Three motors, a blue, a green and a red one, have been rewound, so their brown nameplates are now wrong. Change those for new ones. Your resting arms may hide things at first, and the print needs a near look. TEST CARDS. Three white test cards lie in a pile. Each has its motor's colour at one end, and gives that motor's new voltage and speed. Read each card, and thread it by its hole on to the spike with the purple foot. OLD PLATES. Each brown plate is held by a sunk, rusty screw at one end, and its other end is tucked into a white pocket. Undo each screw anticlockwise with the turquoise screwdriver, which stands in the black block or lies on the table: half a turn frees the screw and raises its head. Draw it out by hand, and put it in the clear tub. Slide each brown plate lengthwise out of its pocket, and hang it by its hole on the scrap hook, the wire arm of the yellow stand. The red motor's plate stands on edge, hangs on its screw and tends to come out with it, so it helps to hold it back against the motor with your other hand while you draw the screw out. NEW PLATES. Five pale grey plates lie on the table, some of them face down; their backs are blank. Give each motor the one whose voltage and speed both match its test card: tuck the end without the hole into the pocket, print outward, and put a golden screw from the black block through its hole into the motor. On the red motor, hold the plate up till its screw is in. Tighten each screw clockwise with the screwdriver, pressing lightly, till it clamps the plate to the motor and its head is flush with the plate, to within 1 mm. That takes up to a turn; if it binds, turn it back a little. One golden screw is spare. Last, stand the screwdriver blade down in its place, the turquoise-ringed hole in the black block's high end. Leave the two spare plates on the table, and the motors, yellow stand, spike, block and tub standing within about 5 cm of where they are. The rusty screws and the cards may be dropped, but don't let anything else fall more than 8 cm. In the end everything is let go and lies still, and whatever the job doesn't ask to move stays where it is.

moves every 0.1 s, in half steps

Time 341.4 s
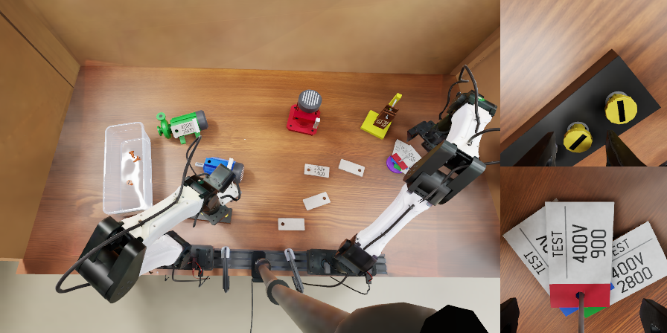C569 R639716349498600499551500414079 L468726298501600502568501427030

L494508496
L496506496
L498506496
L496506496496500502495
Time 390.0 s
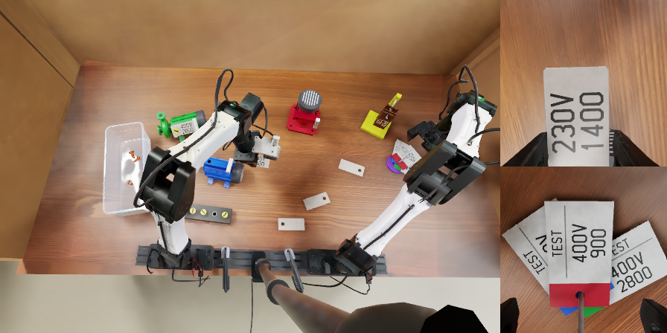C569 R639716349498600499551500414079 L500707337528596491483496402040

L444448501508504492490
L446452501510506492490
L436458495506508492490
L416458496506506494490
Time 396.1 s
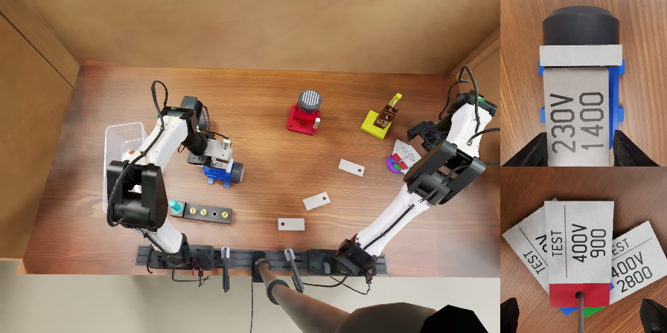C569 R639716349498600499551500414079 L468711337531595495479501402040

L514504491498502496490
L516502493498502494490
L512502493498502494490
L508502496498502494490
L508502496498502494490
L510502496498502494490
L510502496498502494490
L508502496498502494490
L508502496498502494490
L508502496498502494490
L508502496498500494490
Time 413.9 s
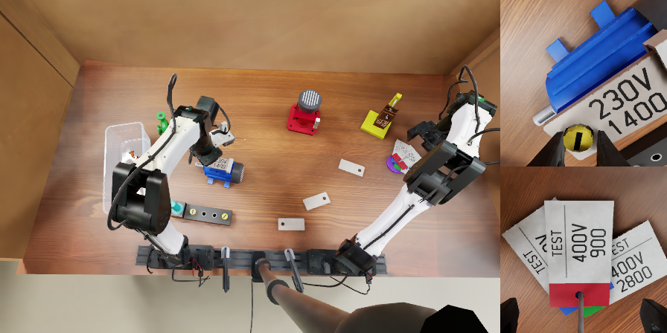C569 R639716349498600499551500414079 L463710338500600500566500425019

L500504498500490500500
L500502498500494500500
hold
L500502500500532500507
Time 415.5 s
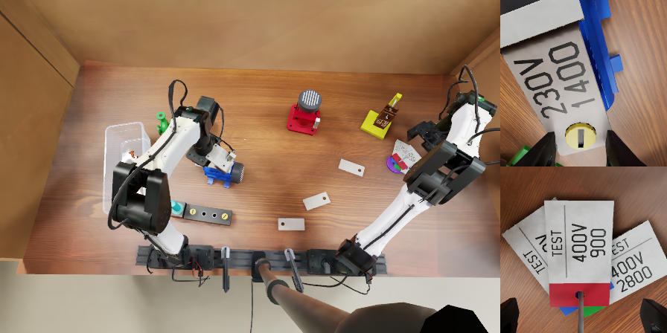C569 R639716349498600499551500414079 L463711338500600501450500413030

L500502498498506500500
hold
hold
hold
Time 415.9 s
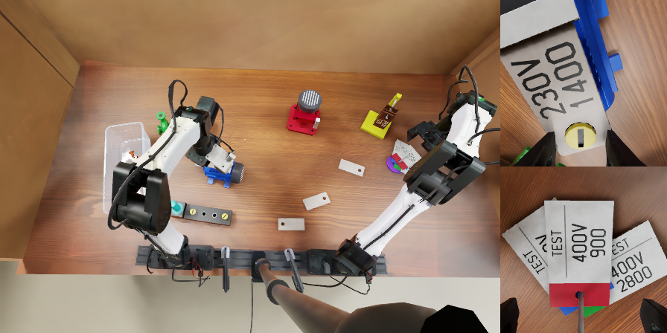C569 R639716349498600499551500414079 L463711338500600501448500415030

hold
R475502483498492500495 L502482498498498500533
R450504464494484498495 L500462496498498500533
R442498459494480496493 L502450502500498498516
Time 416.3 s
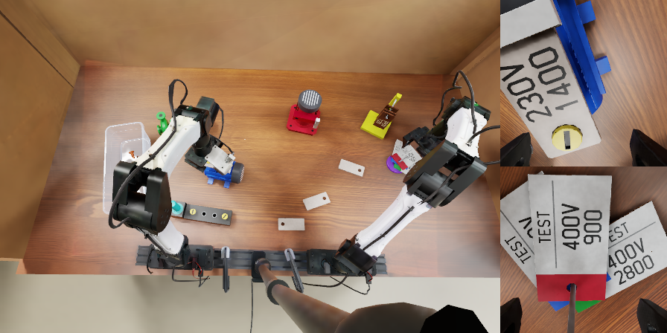C569 R634719344495600495553498415074 L462709336498600496448496415062

R438484463496474490492 L505454514508464498500
R436480463495472488492 L507466516510432498500
R440486459494472490492 L504476510508412498500
R438492463492468490492 L504476510508390498500
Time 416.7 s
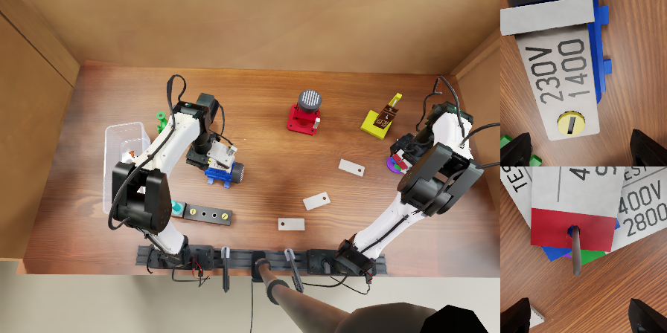C569 R623718338498600491563494423062 L462707337498600496472496404063

R434496465489462488493 L504476510508370498500
R451496476493468488500 L504476510508394498500
R451494484493466488500 L504476510508382498500
R451496484493464486500 L504476510508368498500
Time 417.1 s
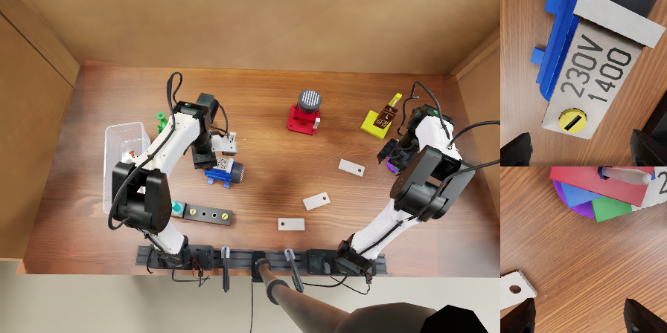C569 R612719333503599486575488435058 L462707337498600496526497404063

R439498485491456486500 L505476512508350498500
R437498487491454486500 L505476512508340498500
R443496491491454484500 L505478512508336498500
R446498495491454484500 L504478510508334498500
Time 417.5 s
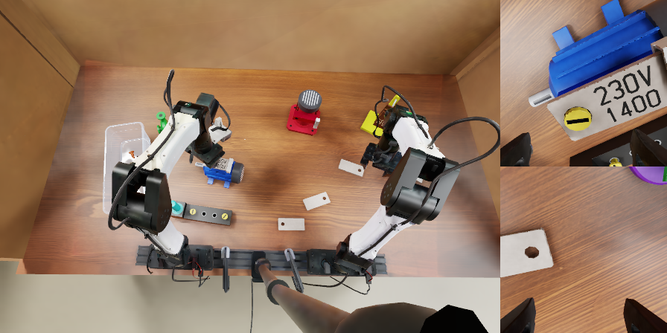C569 R601720331511598481587481455058 L462707337498600497584500446063

R454498500495458486500 L504478510508354498500
R464498506497464486500 L505478512508376498500
R470496509497466488500 L503478512508394498500
R471496511497468488500 L503478512508404498500
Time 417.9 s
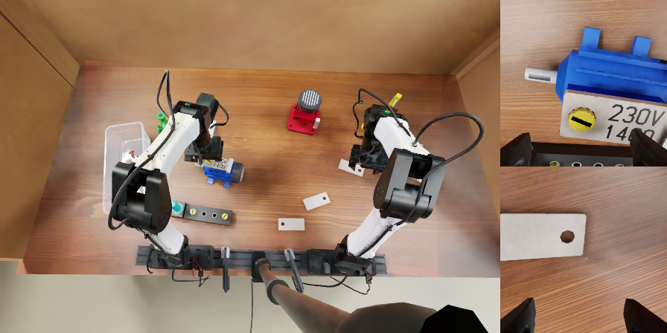C569 R593721333519596481593476473058 L462707336498600497600502502063

R471498523497466486500 L503478512508408498500
R474502537499464486500 L503478512508410498500
R474504547499462486500 L503478512508412498500
R479506553499464488500 L503478512508418498500
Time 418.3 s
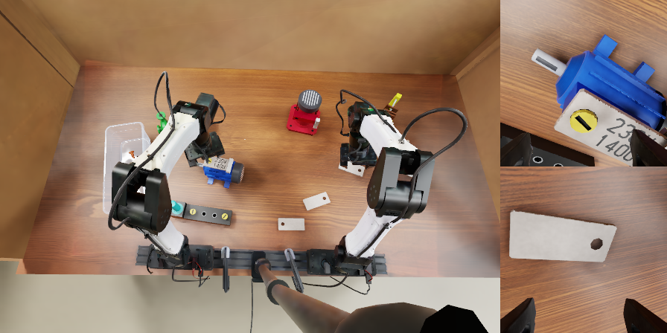C569 R587721337526595484595472490058 L462707336498600496591503541063

R486504547499472488500 L503478512508434498500
R496502532486438497500 L503478512508410498500
R503500522472402505500 L503478512508382498500
R505500518461370512500 L501478512508402498500
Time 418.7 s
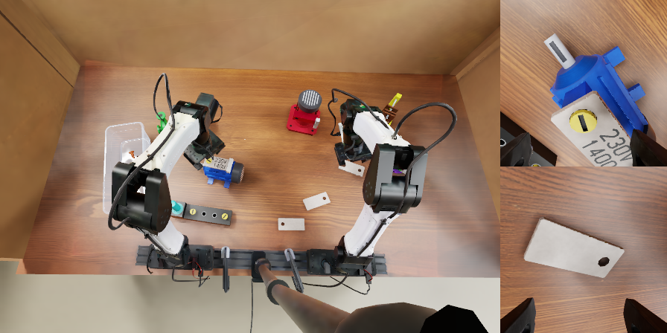C569 R586721340530594485594473522058 L463707336499600496567503574063

R503500516455354514500 L500478510508434498500
R501502516453346516500 L500478510508464498500
R501502514451342516500 L502478510508480498500
R499512514465384512500 L502478510508488500500
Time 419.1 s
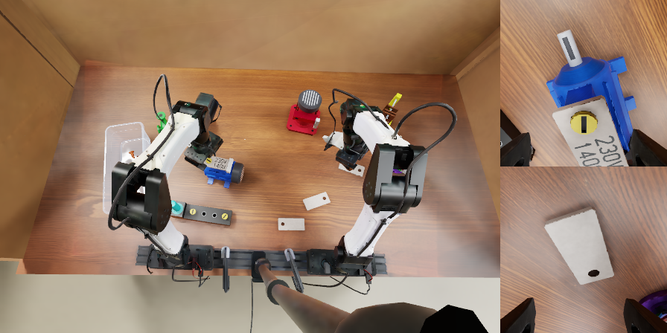C569 R586721340531594486558493581058 L463707336500600496552503585063

R499522514478428507500 L500478510508490500500
R498528510488462503500 L500480510508494500500
R498532504492478500500 L500482506506496500500
R498530498494488498500 L500486504
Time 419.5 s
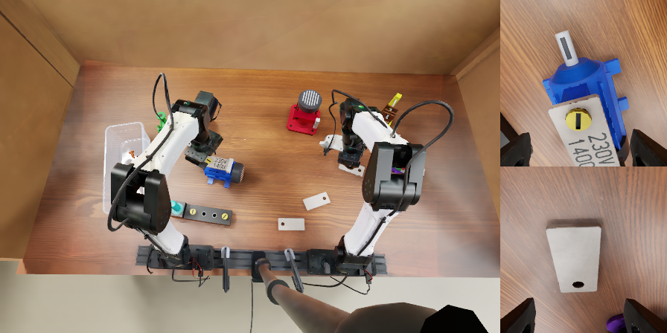C569 R586723343531594489540498592058 L463705337500600498548501588063

R498532492494492498500 L500490502
R498534490492494498500 L498496502
R498532492492494498500
R498526492494494498500
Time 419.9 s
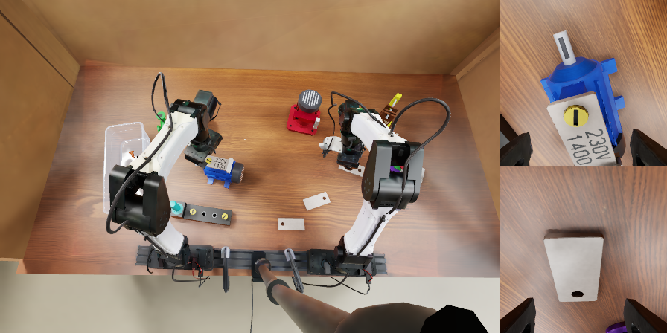C569 R586726343531594488539499592058 L463704338501600499548500588063

R498520492494494498500
R498516492494496498500
R498514492496496498500
R498514492496496498500
R498514492496496498500
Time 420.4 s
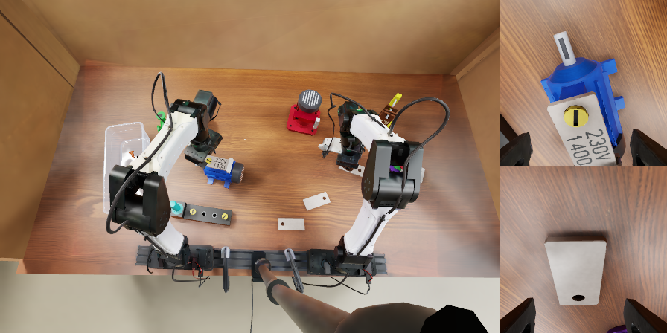C569 R586727342531594488538499592058 L463704338500600500548500588063

R498512494496496498500
R498508496
R500504498
hold
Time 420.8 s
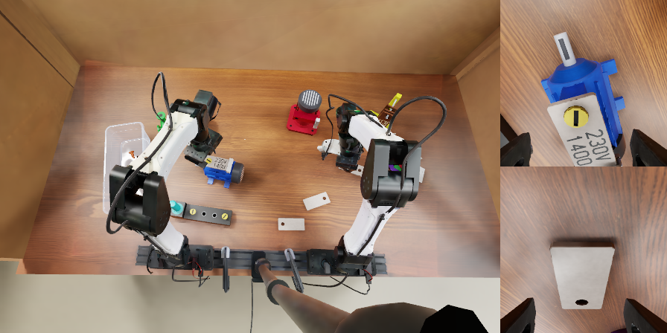C569 R586728342532594487537500593058 L463704338500600500548500588063

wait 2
R500510500
R500518500
R500514498
R500512496
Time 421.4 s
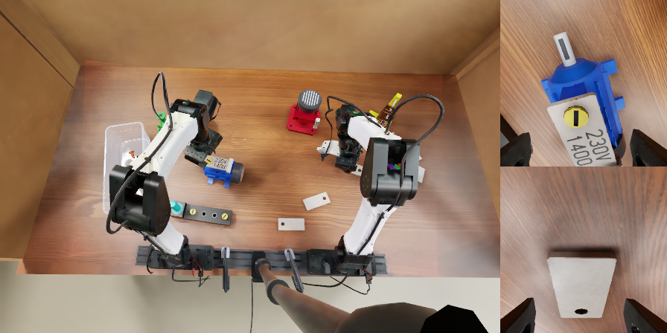C569 R586731342532594487537500593058 L463704338500600500548500588063

R500512500
R502514500
R502516498
R502514498
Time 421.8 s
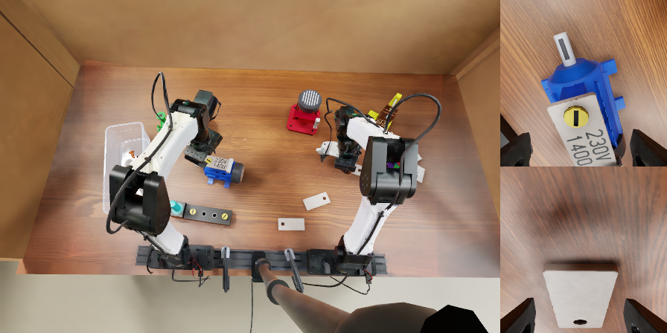C569 R586733342532594487536500593058 L463704338500600500548500588063

R502514498
R502508498
hold
hold
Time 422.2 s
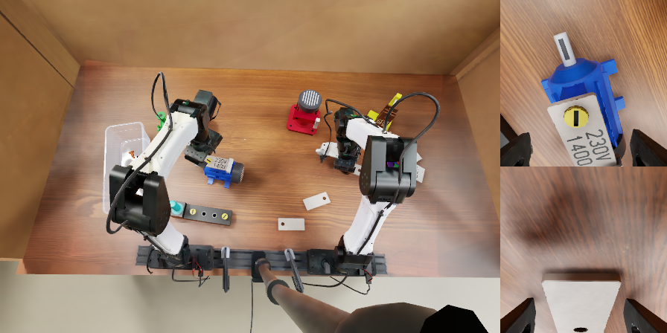C569 R586734342532594487536500593058 L463704338500600500548500588063

hold
R502502500500502500493
R502502500500502500493
R500500500500502500486
R500500500500502502486
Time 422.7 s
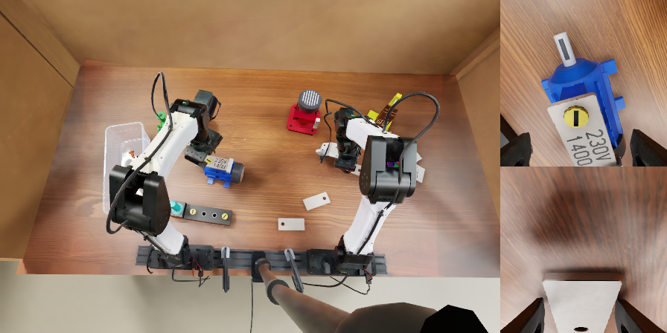C569 R586734342533594487536500593043 L463704338500600500548500588063

R500500500500502502486
R500500502500502502486
R498500502500502502493
R498500502500502502493
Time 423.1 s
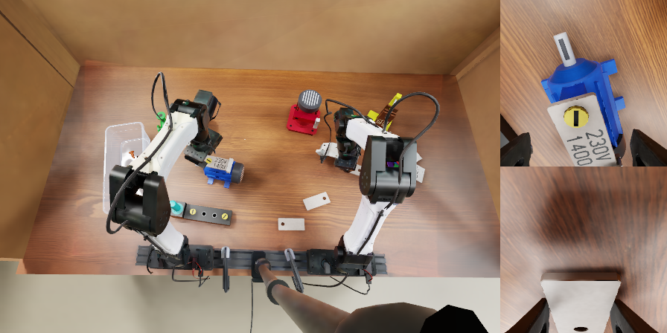C569 R586734342533594487536500593040 L463704338500600500548500588063

R500500502500502502493
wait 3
R496500502
R498500504
R498500504
hold
hold
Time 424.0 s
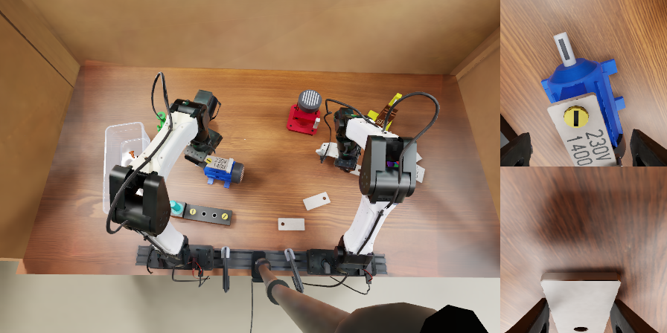C569 R586734342533594487536501593040 L463704338500600500548500588063

hold
R498478502502502502490 L525504519508500490500
R498456500502504502490 L548506540517500479500
R498448504502504502490 L554508541517500475500
R495442512508516508490 L566512535515500471500
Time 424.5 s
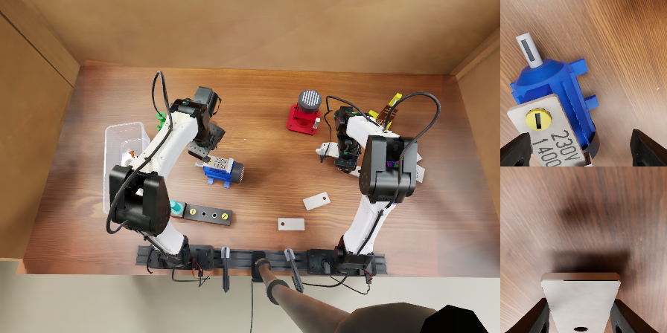C569 R585732340530594482538505592040 L467704345508599510548487587063

R491436518513526515490 L576516536514498467500
R493444518515526515490 L567520523509498474500
R491446518517530517490 L573526512505500472500
R487446515515534519490 L579526516506502468500
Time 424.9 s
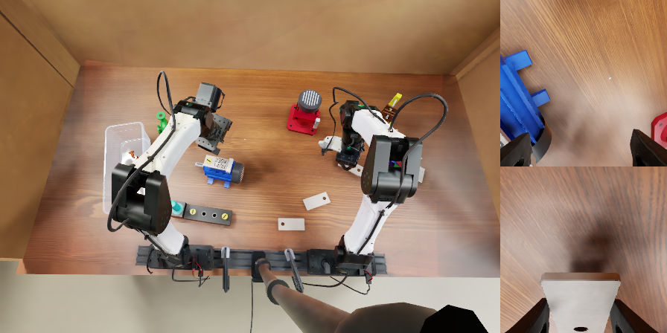C569 R583728341520596479549509587040 L476703355521595525543469584063

R489448515515528517490 L566524507503502472500
R489446519517532519490 L572522502501504470500
R485444515515536521490 L581518510506506466500
R489448517515528517490 L568518503503506472500
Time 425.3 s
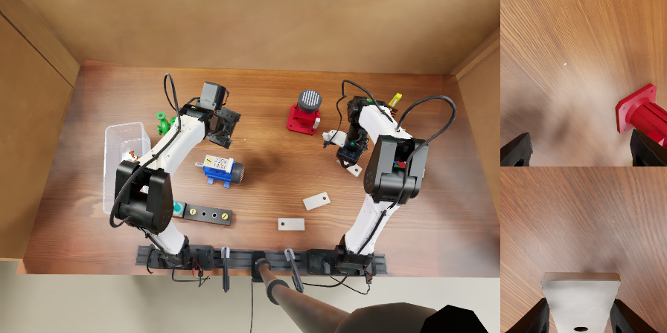C569 R582724342507597478561513578040 L485702361534587534539454580063

R487446517515532519490 L572516493499508470500
R485442515515534521490 L582510500504510464500
R483436515515542525490 L594502503508514458500
R481434517517544527490 L596502495504516458500
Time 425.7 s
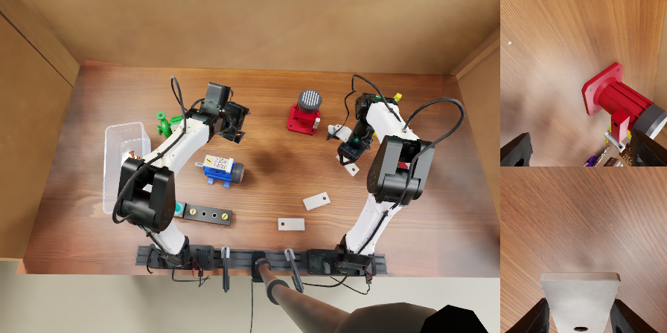C569 R580722342494598479570519568040 L494699367548577542533440573063

R477430517517546529490 L595500485502520458500
R475430517517546529490 L595494479504522458500
R475430517515544529490 L593492471504524458500
R475428517515544529490 L590490466502526460500
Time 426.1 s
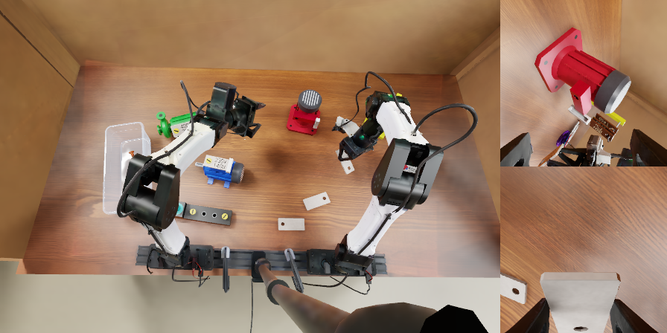C569 R576716343474596485582529549040 L508693371568556547522423560063

R477428519515546529490 L586490458500530460500
R477426519517546529490 L582488452500532462500
R475426517516546531490 L577486444500534464500
R475428513516546531490 L575484436500536466500
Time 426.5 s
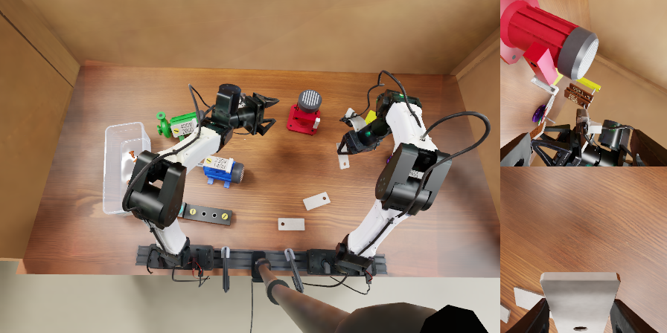C569 R574710346459591497586540531040 L519685370583536543512414549063

R472434507512546533490 L571484428500540468500
R472438503510546534490 L566488425500542468500
R472440501510544534490 L560490419503544470500
R472440501510544534490 L556492411501544474500
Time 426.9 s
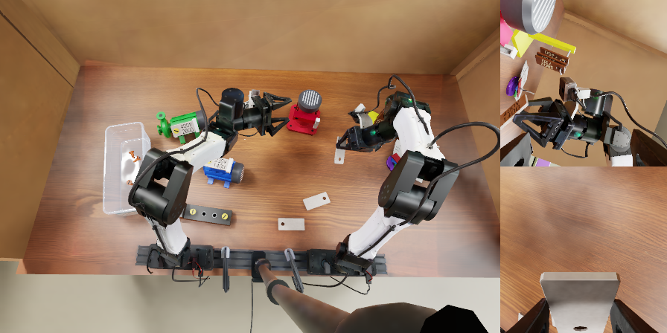C569 R571704348447584510585552513040 L528676364594515532502407537063

R472438501510544534490 L552492407501546476500
R472438499508546536490 L549490405503546478500
R472438499506546536490 L534508424495536488500
R472438497506546536490 L523526445488526497500
